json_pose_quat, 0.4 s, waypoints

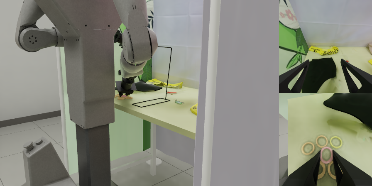R 257 120 15, 22 66 -71, 95 -31 0, 33. L 442 242 273, 92 -2 -39, 0 -100 4, 89. Camera -518 -1061 338, 59 78 -22, 80 -60 -1
{"right": {"position": [0.257, 0.120, 0.015], "rotation": [0.221, -0.749, -0.544, -0.307], "gripper": 0.033}, "left": {"position": [0.442, 0.242, 0.273], "rotation": [0.017, 0.833, 0.011, 0.553], "gripper": 0.089}}

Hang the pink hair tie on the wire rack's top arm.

{"right": {"position": [0.256, 0.117, 0.020], "rotation": [0.221, -0.750, -0.544, -0.306], "gripper": 0.032}, "left": {"position": [0.441, 0.243, 0.274]}}
